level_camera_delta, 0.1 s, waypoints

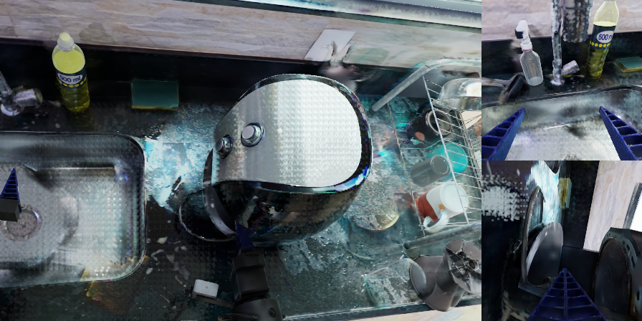R 200 778 202, -21 24 95, -13 -97 22, 0. L -264 763 265, 5 28 96, 100 -1 -5, 103. Camera 866, 24 89 39, 97 -26 0

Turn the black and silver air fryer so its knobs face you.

R520500500501506500500
